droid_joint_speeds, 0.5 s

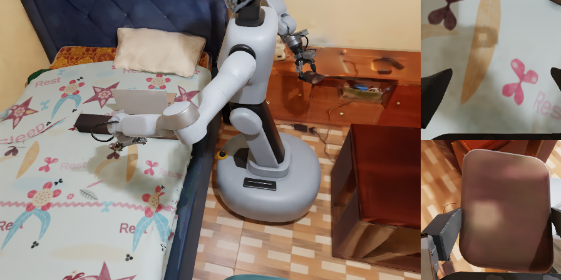R joints -111 -16 -53 132 -64 -9 2, -308 -266 392, -52 42 -74, 60 80 3, 85. L joints -50 -19 106 -95 -55 23 38, 468 331 378, 22 -38 -90, -86 -51 0, 98. Camera -147 1185 1489, 18 -64 -75, -98 -21 -6

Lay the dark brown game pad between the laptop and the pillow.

[0.14, -0.73, 0.29, 0.03, 0.90, 0.66, 0.67, 0.55, 0.00, 0.00, 0.00, 0.00, 0.00, 0.00, 0.00, 0.00]
